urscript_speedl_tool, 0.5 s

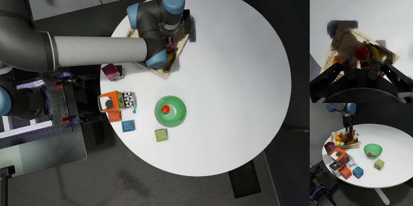R 64 878 382, 0 100 0, 5 0 -100, 65. Camera 990, 0 100 8, 100 0 0

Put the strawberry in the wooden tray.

speedl(in_tool([0.033, 0.144, -0.008, 0.00, -0.11, 0.22]), a=5)
rq_move(60)
